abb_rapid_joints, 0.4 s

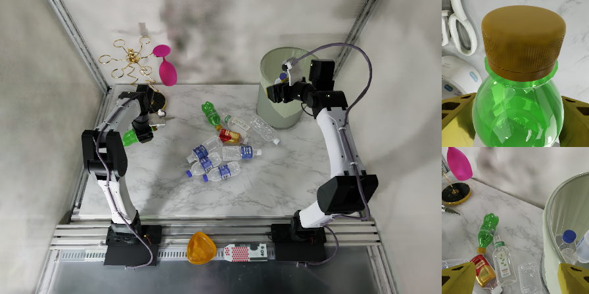R joints 3 88 93 -40 -29 -16, 434 -209 344, 70 51 -50, 56 -83 -6, 61. L joints -4 113 93 -65 -17 58, 398 318 104, 11 26 -96, -87 -44 -22, 58. Camera -166 -6 965, 50 -1 -87, -1 -100 1
T_ROB_R: MoveAbsJ [3.2,88.3,93.5,-39.9,-29.4,-15.5], vmax, fine, tool0;
T_ROB_R: g_MoveTo 61.5;
T_ROB_L: MoveAbsJ [-4.3,113.0,92.6,-64.5,-16.6,57.8], vmax, fine, tool0;
T_ROB_L: g_MoveTo 57.6;

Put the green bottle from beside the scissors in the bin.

T_ROB_R: MoveAbsJ [3.0,84.1,86.3,-32.9,-39.2,-20.2], vmax, fine, tool0;
T_ROB_R: g_MoveTo 61.8;
T_ROB_L: MoveAbsJ [-9.9,107.8,97.8,-70.9,-9.8,57.7], vmax, fine, tool0;
T_ROB_L: g_MoveTo 47.4;
